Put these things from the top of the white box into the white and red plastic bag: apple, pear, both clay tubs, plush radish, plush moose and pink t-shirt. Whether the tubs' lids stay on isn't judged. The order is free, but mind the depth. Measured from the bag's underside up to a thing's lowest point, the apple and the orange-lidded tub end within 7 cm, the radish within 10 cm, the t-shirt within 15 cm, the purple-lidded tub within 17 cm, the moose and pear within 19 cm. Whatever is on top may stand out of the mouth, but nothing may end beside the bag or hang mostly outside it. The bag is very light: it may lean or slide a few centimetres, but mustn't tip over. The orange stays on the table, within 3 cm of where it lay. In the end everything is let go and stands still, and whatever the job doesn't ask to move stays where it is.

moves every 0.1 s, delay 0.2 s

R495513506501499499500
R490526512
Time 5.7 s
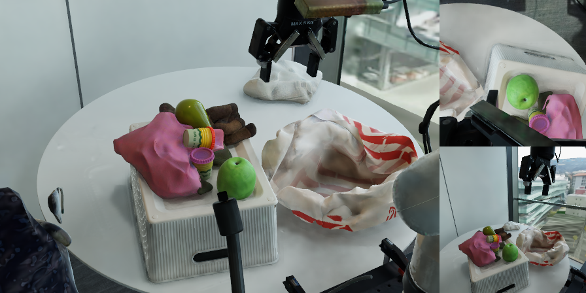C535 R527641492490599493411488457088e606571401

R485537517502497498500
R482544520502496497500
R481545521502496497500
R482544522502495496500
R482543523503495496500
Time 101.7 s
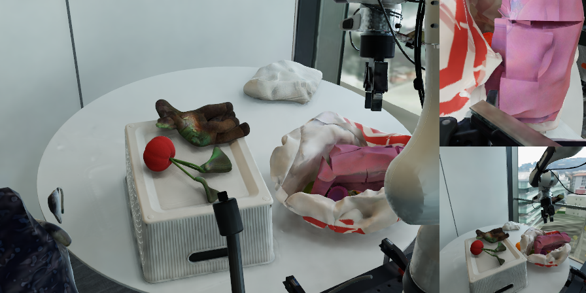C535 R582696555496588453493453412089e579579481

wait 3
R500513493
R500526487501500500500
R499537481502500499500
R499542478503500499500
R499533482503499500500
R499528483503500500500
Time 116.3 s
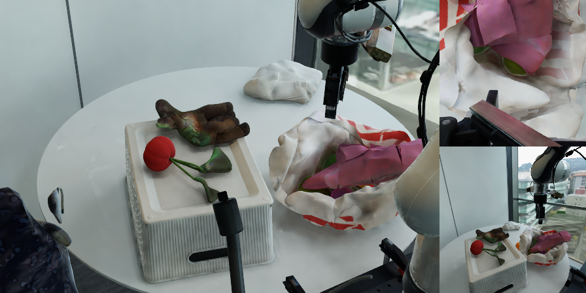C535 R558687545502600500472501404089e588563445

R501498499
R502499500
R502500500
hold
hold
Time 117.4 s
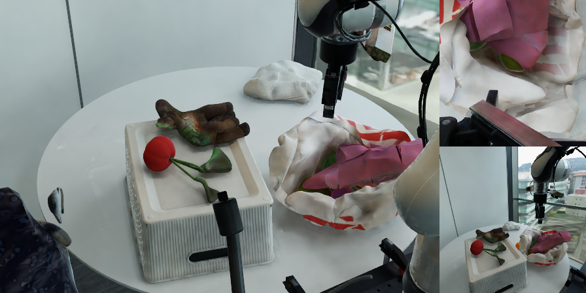C535 R556686544500600500472500404089e588563444

R460504502500507499500
R458504505500508499500
R451505506501509499500
R461505507501508499500
R458506507501508499500
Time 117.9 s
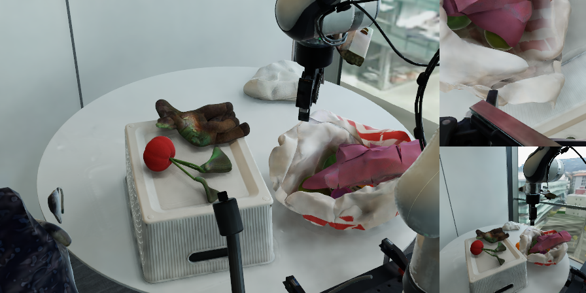C535 R543686540499600500469500405089e585563444

R456506507501508499500
R450505507501509499500
R459505508501507499500
R457506507500508499500
R455506507500508499500
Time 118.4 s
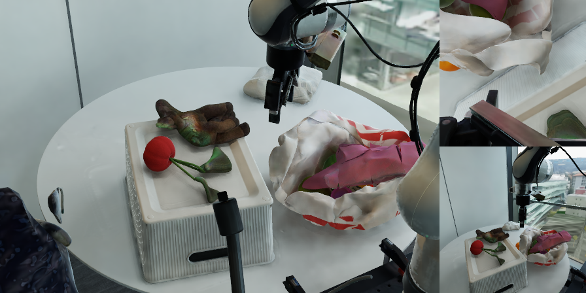C535 R529686539500600500463500407089e580564447

R449506506500509499500
R458506506500508499500
R457507505500508498500
R455507504500508498500
R449506504500509498500
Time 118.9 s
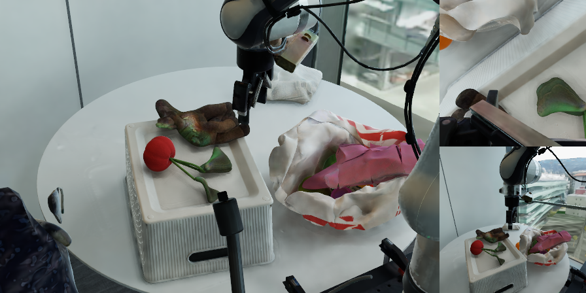C535 R514687539499600500457500410089e575565451

R458506504500507498500
R457506504500508498500
R455507504500508498500
R450507503500509499500
R459507504500507499500
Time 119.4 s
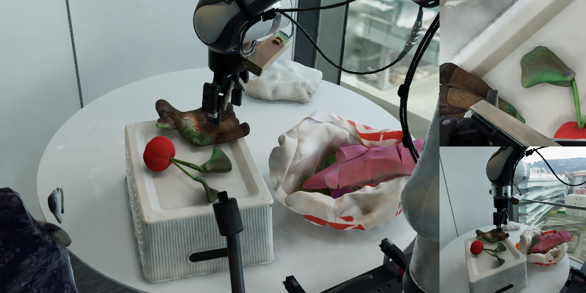C535 R500688538499600501452500412089e568567455

R456507503499508498500
R454507503499508498500
R450507503500509498500
R457507503500508498500
R461508503500507498500
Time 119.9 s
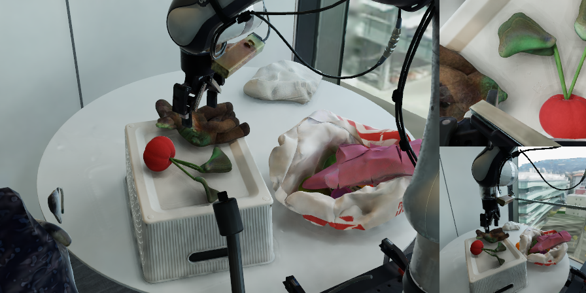C535 R488688537499600500447500415089e563570458

R466508504500507498500
R469507505500506498500
R472507504500506498500
R475507504500505498500
R478507503501505498500
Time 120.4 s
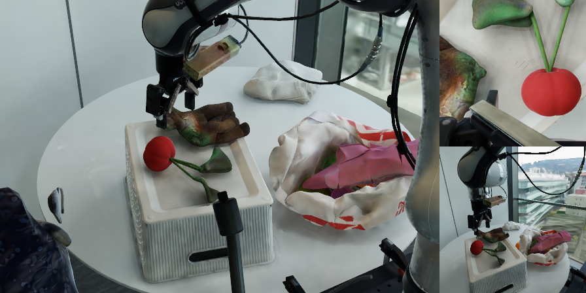C535 R475689536499600500442499418089e556574461

R480507503501505498500
R481507503501505498500
R482506503501504498500
R483506503501504498500
R486506503500504498500
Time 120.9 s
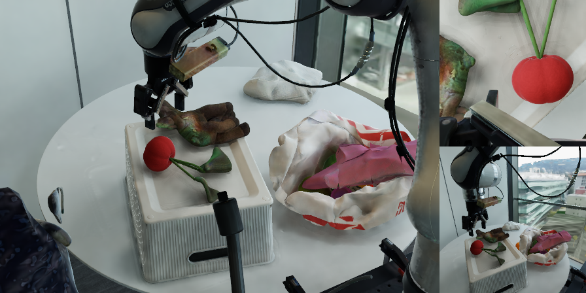C535 R470689536499600500440499420089e553576462

R489506503500504498500
R491506503501503498500
R491506503501503498500
R492506502501503498500
R492506502501503498500
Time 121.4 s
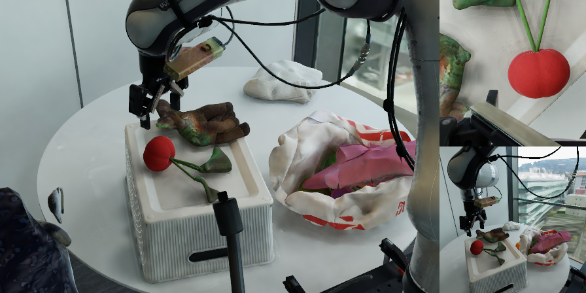C535 R468689536499600500440499420089e552577463

R493506503501503498500
R496504504
R500502505
R503500504
R503499503
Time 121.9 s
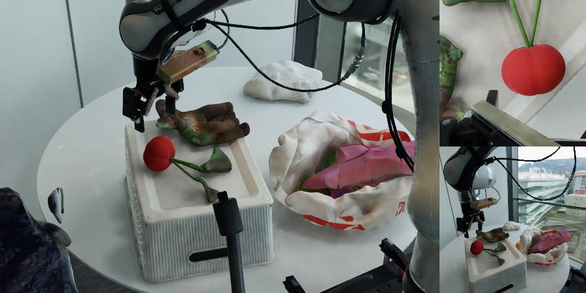C535 R465691536500600499437499422089e550578464

R503498501
R502498499
R501499498
R501499498
R501499498
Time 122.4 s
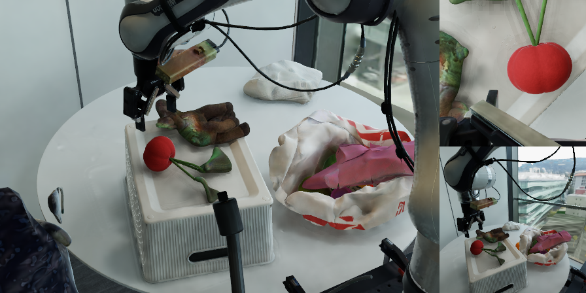C535 R465691537501600501437501422089e549579464

R502499499
R502499499
R502499499
R502499499
R502499499
R502499499
R501512500500491500500
R501524501500483500500
R500537501499481501500
R497543503499483502500
R495540505500488502500
R494535505500492503500
R493529504500494503500
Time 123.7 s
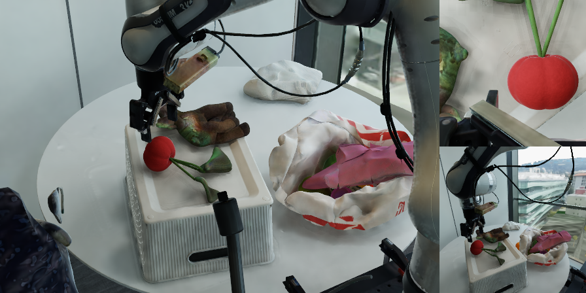C535 R467698537503600500449502414089e548580465

R493525504500495503500
R493522503500496503500
R493519504500497503500
R494518504500497503500
R494515504500497503500
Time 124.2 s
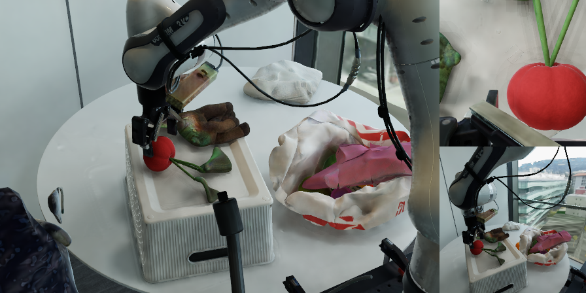C535 R467707537503600500452502413089e545584468

R494514504500497503500
R494515503500497503500
R494514503500497503500
R494513503500497503500
R494511503500497503500
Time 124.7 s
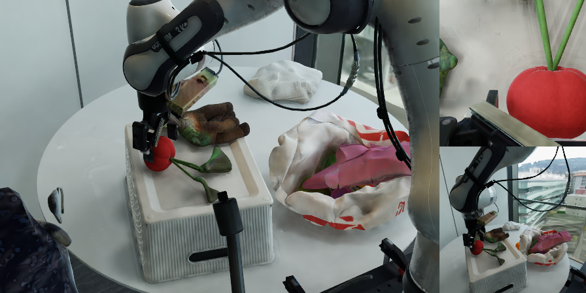C535 R467710537504600500452502413089e544585468

R494509504500497503460
R494508504500497504460
R493507504500497504460
R495507503500497503460
R497506501500498502460
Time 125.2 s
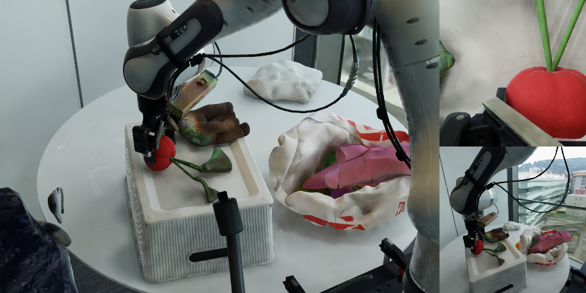C535 R467711537502600500452501412071e543585469

R498506500500499501460
R499506499500500500460
R499505499
R499505499
R500505499
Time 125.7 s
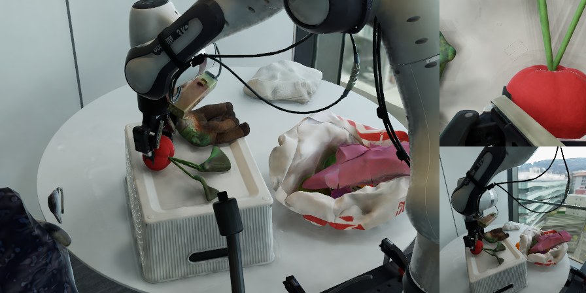C535 R466711538500600501454501411067e544585470

R500505499
R500505499
R500505499
R500505498
R500505498
R500505498
R500505498
R500505498
R500505498
R500505498
R500505498
R500505498
R500505498
R500505498
R500480498
R500456498
R505433498
R512414497
R513427497
R526443495499498497490
R538461494498496496490
R548471494497494494490
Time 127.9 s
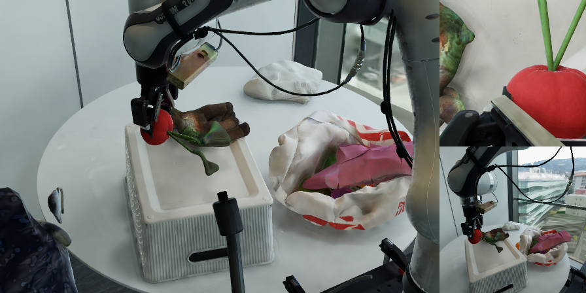C535 R466694539499600502454501411067e549580466

R543478493498495495490
R546480492498495495490
R550483491498495495490
R556485490498495494490
R549485491499496495490
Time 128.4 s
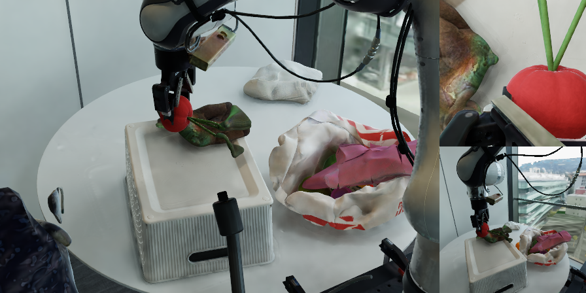C535 R478688540502600500461501408067e556575463

R551485491499496495490
R553485491499495495490
R557485492499495494490
R549485492499496495490
R550485492499496495490
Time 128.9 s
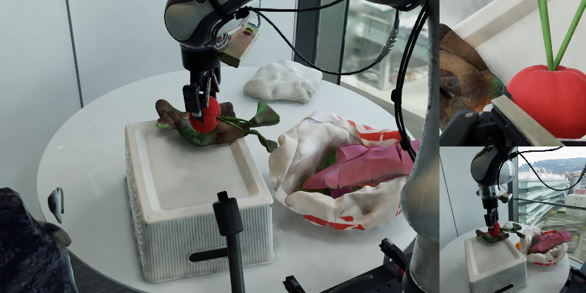C535 R493688540507600499467502405067e562571460

R552485491498495496490
R557485492498495495490
R549485492498496496490
R550485492499496496490
R550485491499496496490
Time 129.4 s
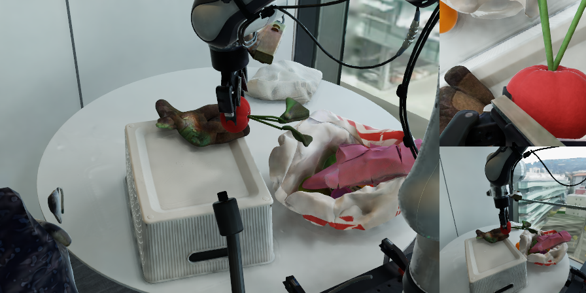C535 R509688540512599499474502403067e568568456

R555486491499495495490
R547486492499496496490
R548488492498496496490
R549489492498495495490
R554491492498494495490
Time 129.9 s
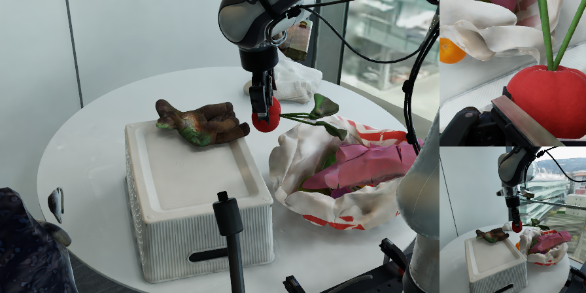C535 R525687540517599499481502402067e574566453

R545491492498495495490
R539501492499497497490
R534512493
R532520494500499499490
R524530496
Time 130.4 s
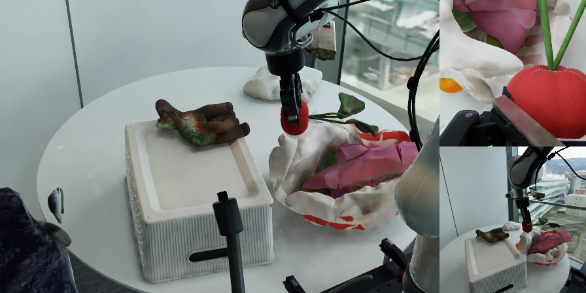C535 R539689539522598498488501401067e577565451

R516536498
R509540500
R506543501
R505543503
R505532504
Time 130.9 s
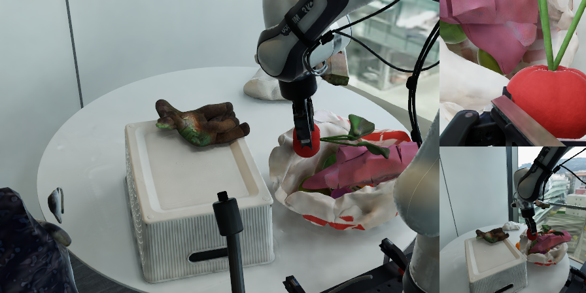C535 R545703537522598498491500400067e576566455

R506529505501503499490
R505527506502503499490
R505528507502504499490
R505527506502504499490
R505523506501504498490
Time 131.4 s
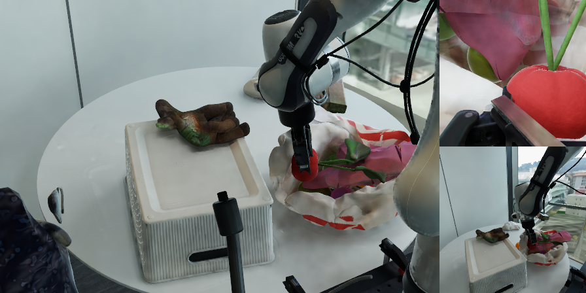C535 R546718537521598498492499400067e570570464

R505519507501504498490
R506515508502505498490
R506512509502505498490
R506510507501505498490
R506510507501504498490
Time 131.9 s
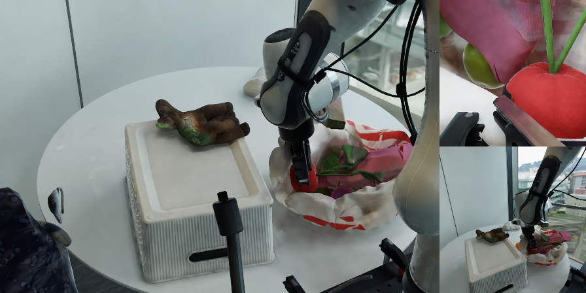C535 R546727537521598498493500400067e566574470

R506509507501504498490
R506509508501504498490
R506509508501504498490
R506508508501504498490
R506505507501504498490
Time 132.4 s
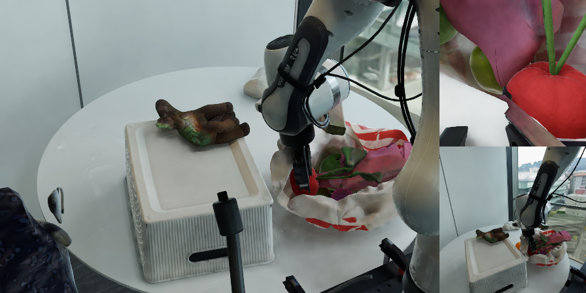C535 R546731538521598498492500400066e565576472

R506502506501504498490
R506500506501504497490
R506499505501504497490
R506499505501504497490
R505498504500504498490
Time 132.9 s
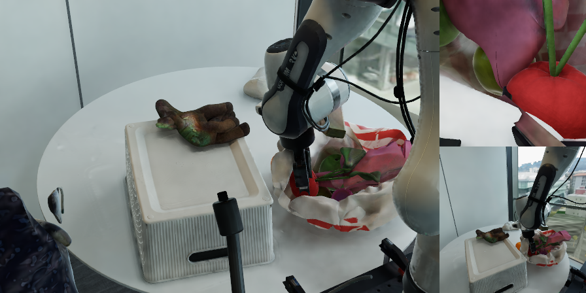C535 R547733539521598499492500400066e564577474

R504498504500503498490
R502497502
R500497501
R499497500
R498498500
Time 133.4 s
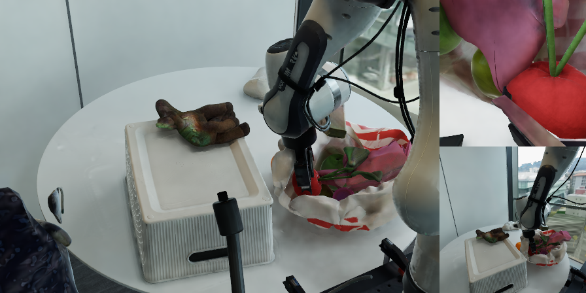C535 R548733540522597498489501401066e564578475

R498498500
R499498500
hold
hold
hold
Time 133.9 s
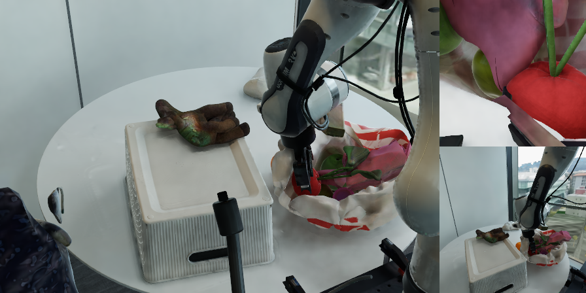C535 R548733540523597498488501401066e563578475

hold
R500499499500499500514
R500499499500499500514
R500499499500499500514
R500499500500500500507
hold
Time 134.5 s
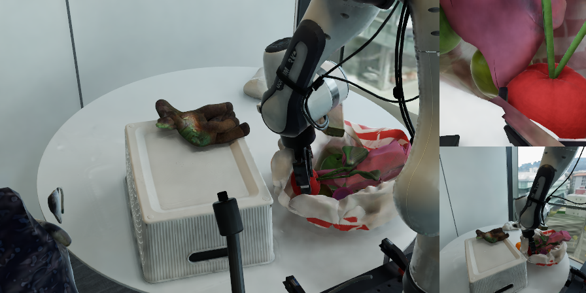C535 R548733540523597498488501401073e563578475

hold
hold
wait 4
R500483499
R499466498
R499451497
